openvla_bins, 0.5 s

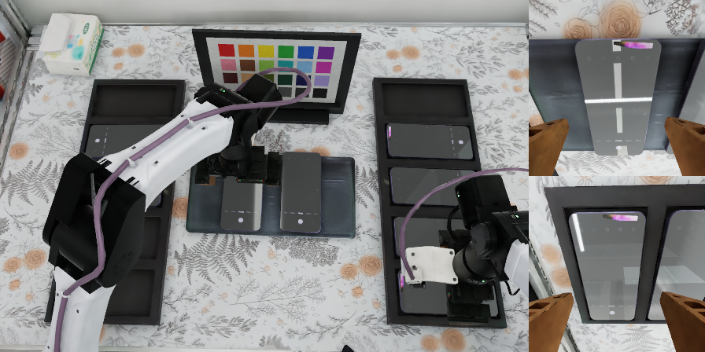R 310 175 796, 2 43 90, 5 -90 43, 88. L -44 8 897, 3 40 91, 100 3 -4, 97. Camera 863, -2 -42 -91

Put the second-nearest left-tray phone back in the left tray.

128 128 128 128 128 128 230 128 128 128 128 128 128 253
